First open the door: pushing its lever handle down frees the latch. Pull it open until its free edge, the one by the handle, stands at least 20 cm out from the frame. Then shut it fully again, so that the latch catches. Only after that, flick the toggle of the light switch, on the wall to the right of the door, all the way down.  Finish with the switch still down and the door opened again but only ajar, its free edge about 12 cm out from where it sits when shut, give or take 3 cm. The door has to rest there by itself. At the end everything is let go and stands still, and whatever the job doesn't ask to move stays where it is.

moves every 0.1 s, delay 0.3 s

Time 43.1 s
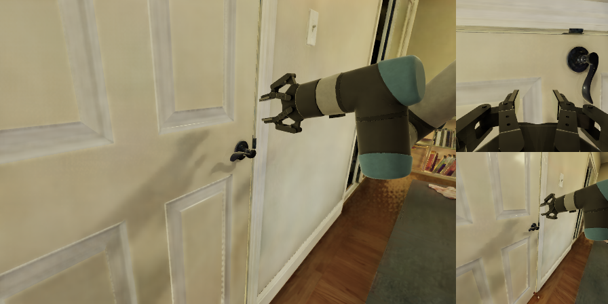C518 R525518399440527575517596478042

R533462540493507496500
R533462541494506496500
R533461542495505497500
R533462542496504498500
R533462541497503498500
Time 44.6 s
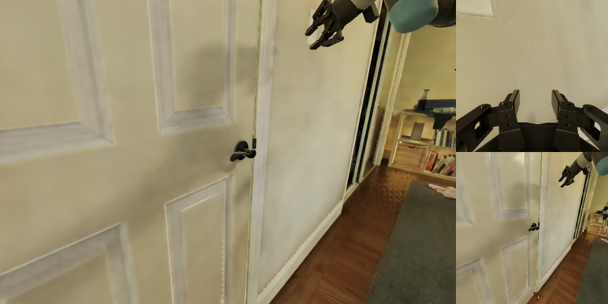C518 R568470456459550576523587455042

R532467542
R532467542
R528470538
R526473534
R519480525
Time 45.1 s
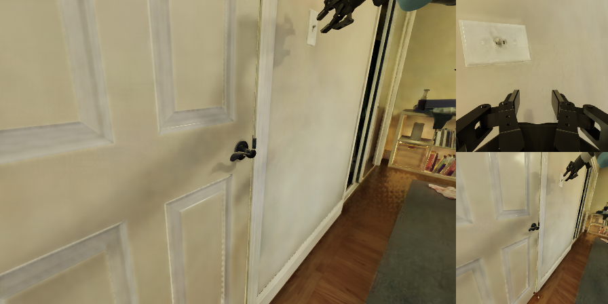C518 R583454475459550576523587456042

R514486519
R506493509
R503497504
hold
hold
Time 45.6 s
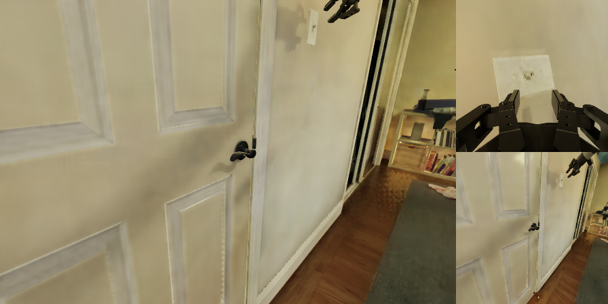C518 R593444488459550577523587456042

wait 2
R499503504501497501500
R499506509502494501500
R499509513503492502500
R499509514503492502500
R500506511503495502500
R499506511503494501500
